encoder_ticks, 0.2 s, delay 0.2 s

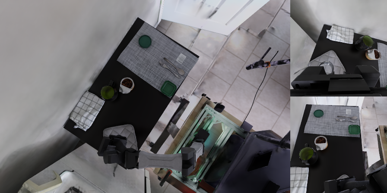R joints 34 117 109 -50 19 12, 427 232 174, 60 2 -80, 23 -96 15, 31. Camera 414 -2 1190, 3 -5 -100, -82 -58 0
2433,3384,3293,1484,2260,2188,31

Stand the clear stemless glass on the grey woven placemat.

2450,3421,3297,1498,2269,2202,31
